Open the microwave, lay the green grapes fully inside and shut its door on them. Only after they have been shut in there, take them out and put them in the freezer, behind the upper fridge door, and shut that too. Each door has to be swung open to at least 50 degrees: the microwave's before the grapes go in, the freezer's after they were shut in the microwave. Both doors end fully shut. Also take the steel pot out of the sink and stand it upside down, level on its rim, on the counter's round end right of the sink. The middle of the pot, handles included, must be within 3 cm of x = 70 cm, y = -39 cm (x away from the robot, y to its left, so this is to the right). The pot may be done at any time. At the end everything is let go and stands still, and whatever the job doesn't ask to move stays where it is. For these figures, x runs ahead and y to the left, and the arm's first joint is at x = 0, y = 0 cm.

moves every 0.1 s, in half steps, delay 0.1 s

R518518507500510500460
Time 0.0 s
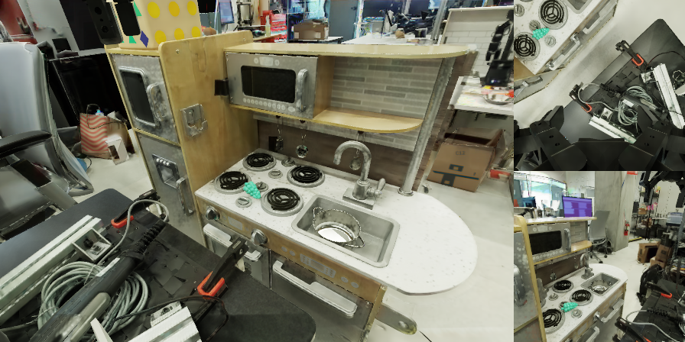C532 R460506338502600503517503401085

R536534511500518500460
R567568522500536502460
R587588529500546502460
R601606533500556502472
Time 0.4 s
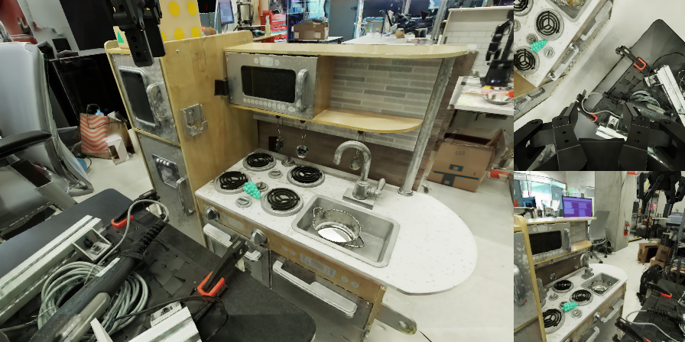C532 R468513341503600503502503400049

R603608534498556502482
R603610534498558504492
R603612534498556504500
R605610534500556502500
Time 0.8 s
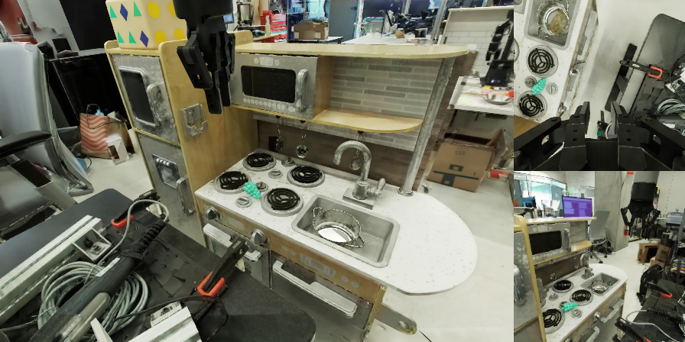C532 R490535349502600502462503407026

R605608534500556502500
R605608534500558502500
R605608534500558502500
R607608534500558502500
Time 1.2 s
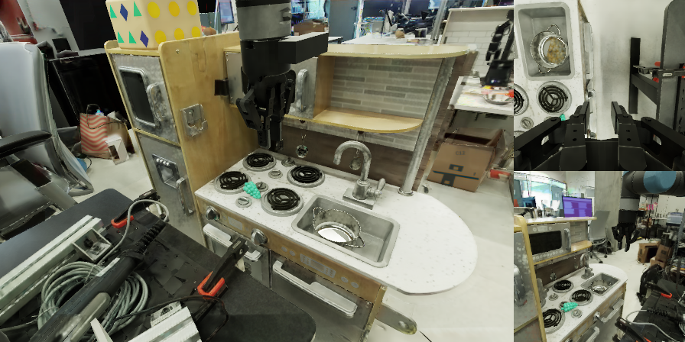C532 R508552355502600501435503424026

R605606534500556502500
R605608534500556504500
R605608534500556502500
R605608534498558502500
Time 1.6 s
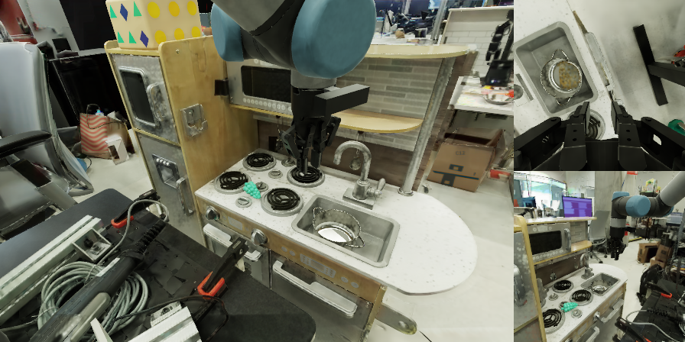C532 R527571362502600501412502452026

R605610536498558502500
R605610534500558504500
R605610534500556502500
R601606531500554502500
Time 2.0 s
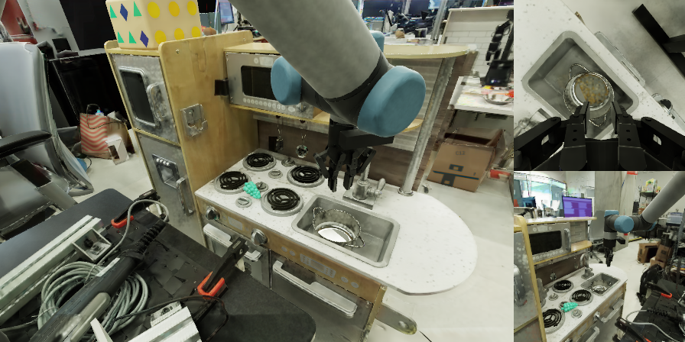C532 R547590368501600500401501487026

R597604533500554502500
R573582525500542502500
R551564516500530502500
R520534505498514502500
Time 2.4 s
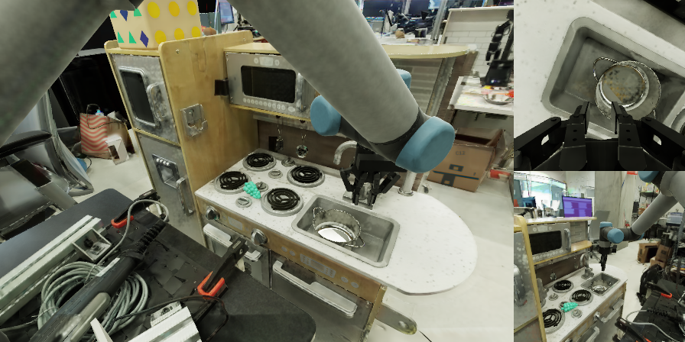C532 R564606374501600501402501518026

R506518500498506502500
R496506496
R496506498
R496506498
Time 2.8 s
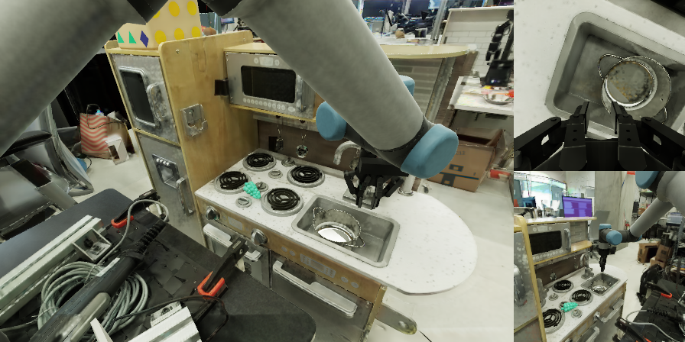C532 R566608375501600500402501522026

R496506498
R496504498
R498504498
R498504498
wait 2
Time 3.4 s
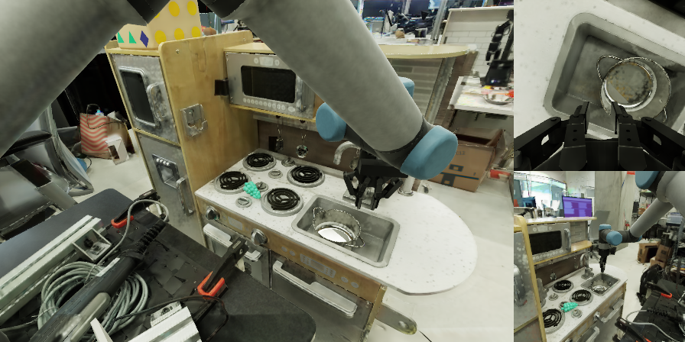C532 R566609375500600500402500522026

hold
R498522500
R498542502500498502500
R498572504502496502500
R498584504502494500500
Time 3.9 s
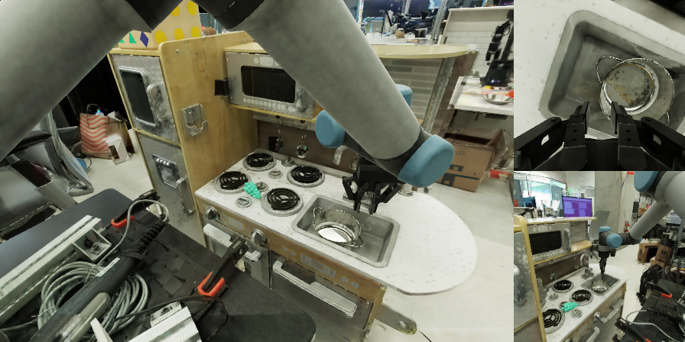C532 R566614375500600500402500521026

R498578504
R500562504
R502546504
R502540504
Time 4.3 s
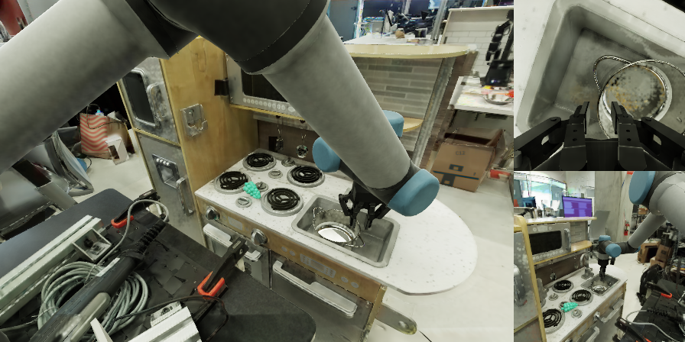C532 R565628375500600500402500519026

R502534504
R502532504
R502520504
R504506504
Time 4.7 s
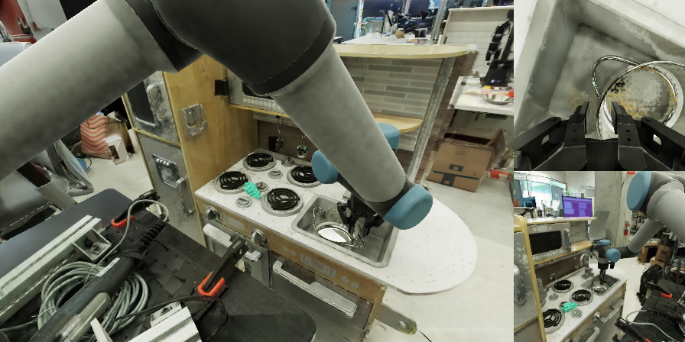C532 R565634375500600500402500519026

R504498504500498500474
R502498504500498500474
R502500504500498500475
R502498504500500500490
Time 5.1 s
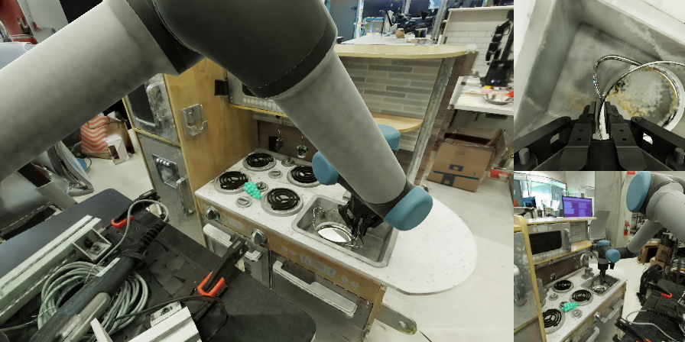C532 R565635375499600500402499518009

R500500502500500500493
R498500502500500500493
R500500502500500500493
hold
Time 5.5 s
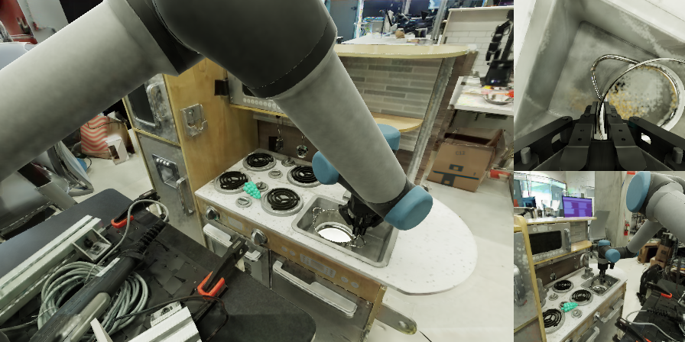C532 R566634375500600500402500519007

hold
hold
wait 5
R498476500
R498452500
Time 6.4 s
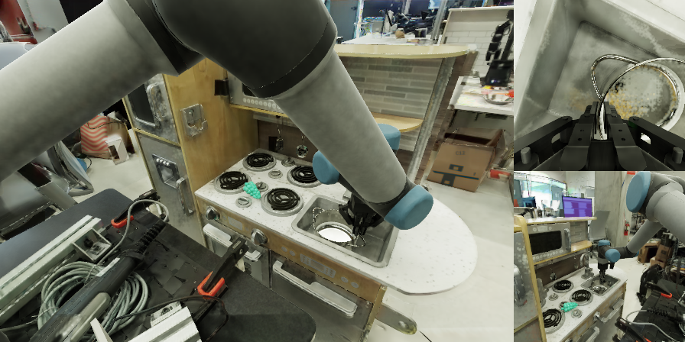C532 R565634375499600500402499519006

R500412500
R502390502500500498495
R514374492500500488495
R525376483499502476495
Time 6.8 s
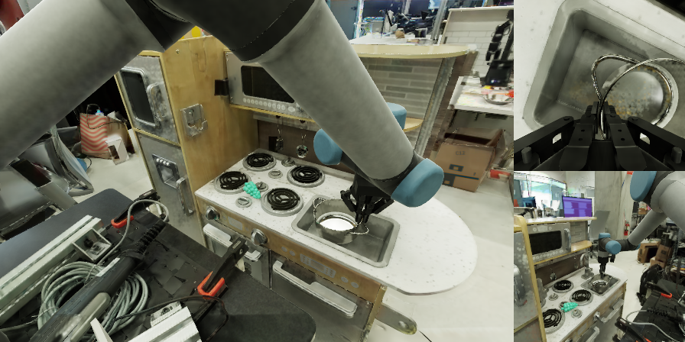C532 R565620375500600500402500519005

R547396464496506452495
R562414450494508436495
R568434442493510426495
R564438442493508426495
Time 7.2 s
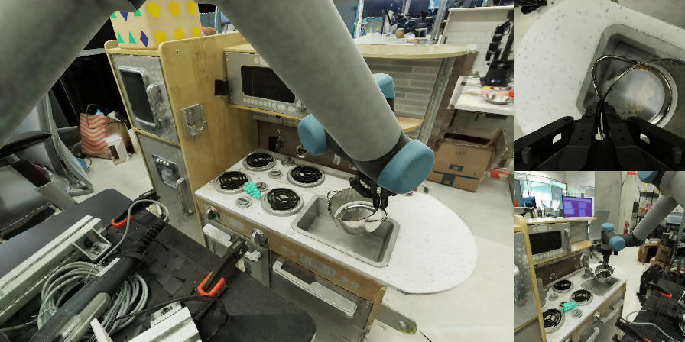C532 R574603368530595496407530522005

R558448442493510426495
R552458444493508426495
R548474444493510426495
R544484445491508426495
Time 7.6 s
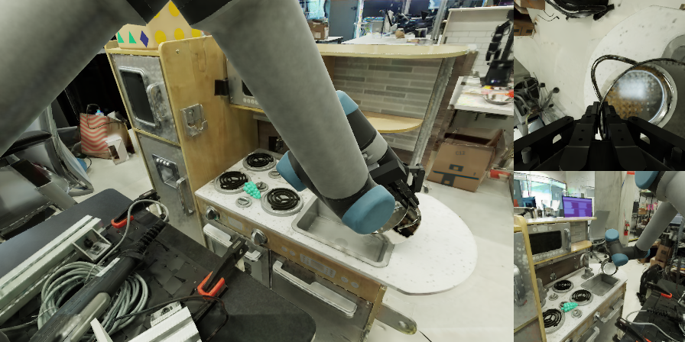C532 R585594357571570489433571524005

R538498447492508430495
R536506449492508434495
R525514461496506452495
R517516473495504468495
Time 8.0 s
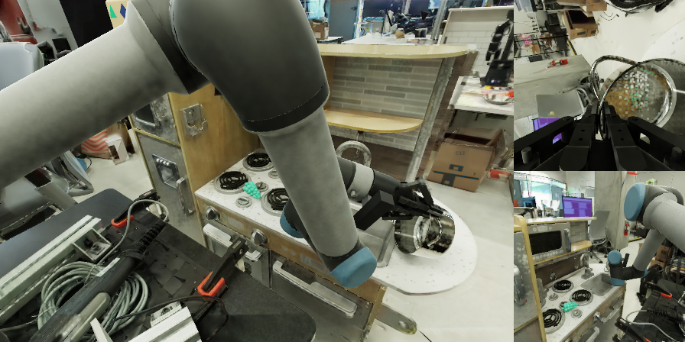C532 R592594348593533483472593523005

R508518488498502486495
R506520494498502494495
R502512498
hold
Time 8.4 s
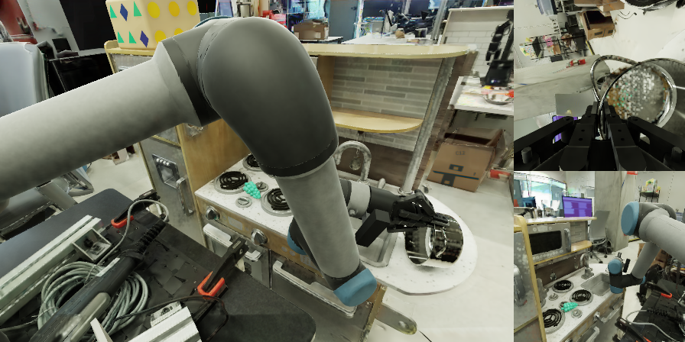C532 R593598346595523481481596522005

R502498500500500500519
R502498500500500500519
R502498500500500500519
R500498500500500500508
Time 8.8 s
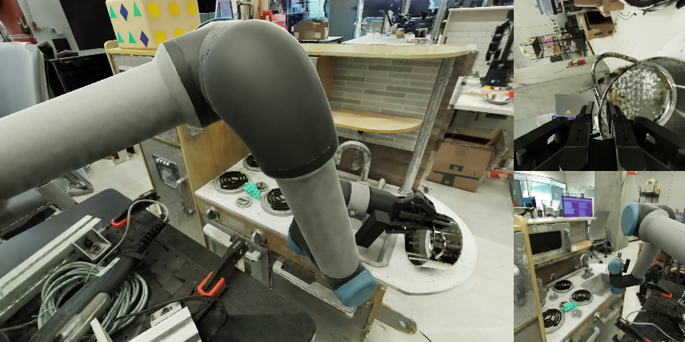C532 R593598345595523481481596522020

hold
hold
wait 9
R480494505500500500520
R458490509500500500520
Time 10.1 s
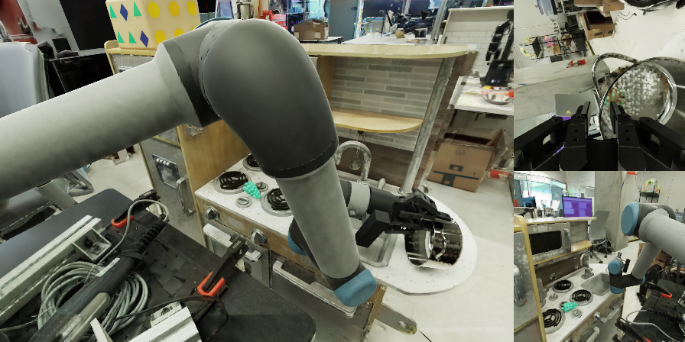C532 R592598346595523481481596522024

R442478512502500506540
R437470514502498512540
R458452511503498536540
R476440507504498556532
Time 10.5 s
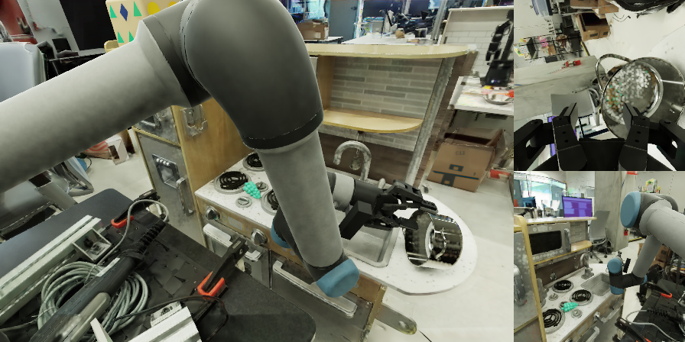C532 R583594347594529481475594522060

R496436504506496572519
R502442504506494572507
R516462503508494572500
R526476503510494570500
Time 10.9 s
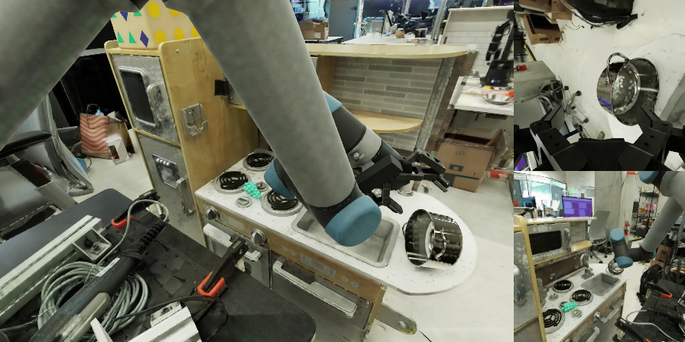C532 R582584348572567485436574522085

R540490501510492570500
R544494502512492568500
R540498501508494554500
R530500501507496540500
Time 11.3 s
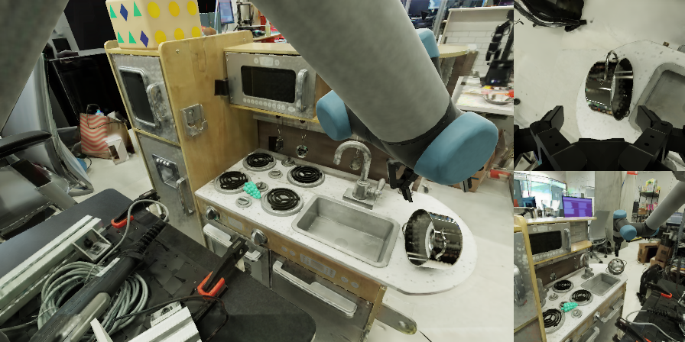C532 R589582349532595493408533522085

R516504501503496520500
R506506498502498508500
R500508498
R502506498
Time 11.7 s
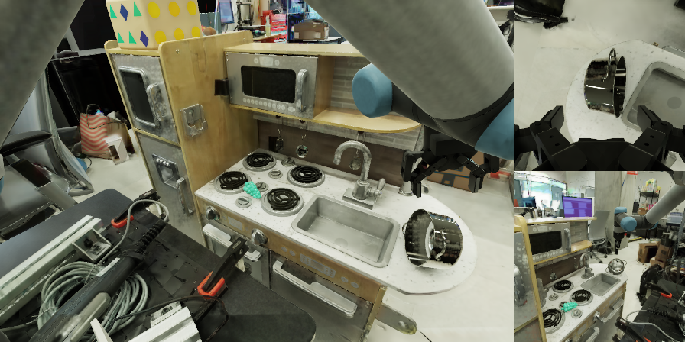C532 R590581349524597495405524521085

R502506500
R500506500
R500506500
R500504500
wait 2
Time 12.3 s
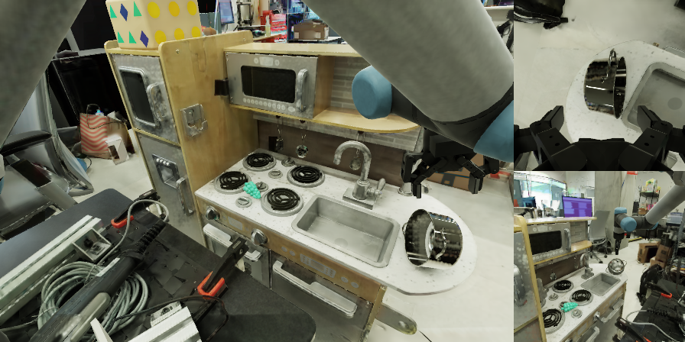C532 R590582349524597495405524521085

hold
R506512498503500516500
R514524496507500532500
R524540495512500556500
R528550495516500571500
R528552493518500573500
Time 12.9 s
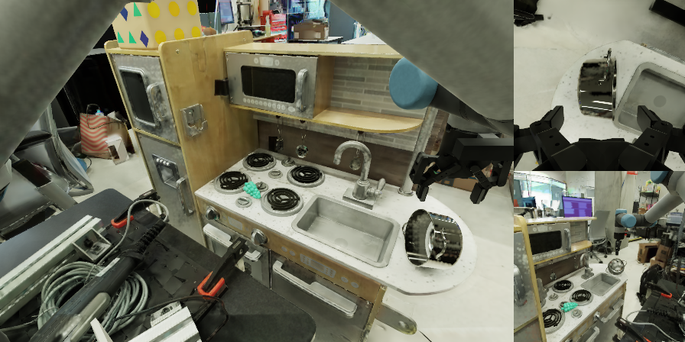C532 R594588348493600501403493521085

R526550493516500569500
R510550496510500546500
R496552500505500528500
R484548503502500508500
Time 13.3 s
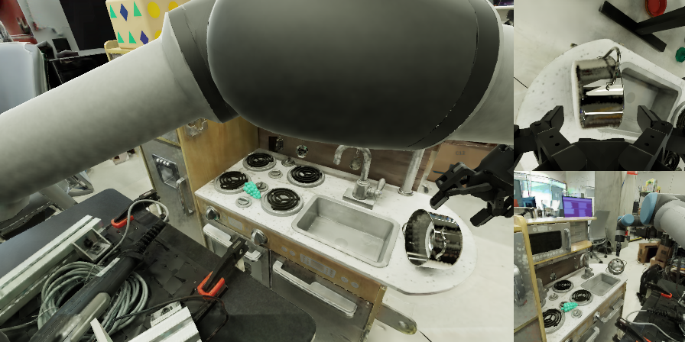C532 R597596347462592508410461520085

R486544504
R488526502
R496504502
R500492502500500500460
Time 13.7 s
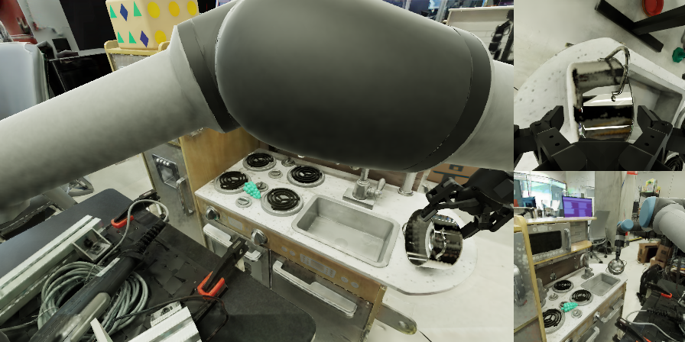C532 R594604348460591509411459520085

R502492502500500500460
R502492502500500500460
R500496502500500500460
R500498502500500500460
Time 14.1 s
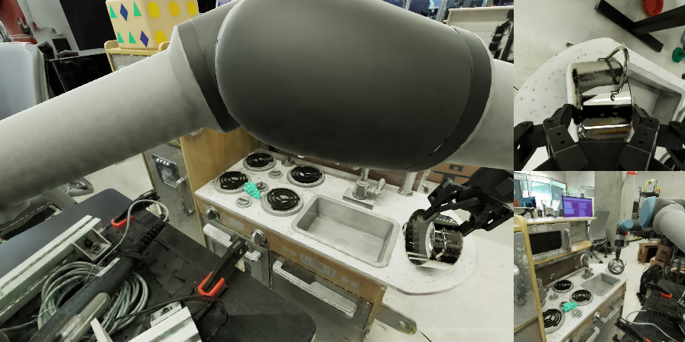C532 R595603348460591509411459520067

R500496502500500500460
R500496502500500500460
hold
hold
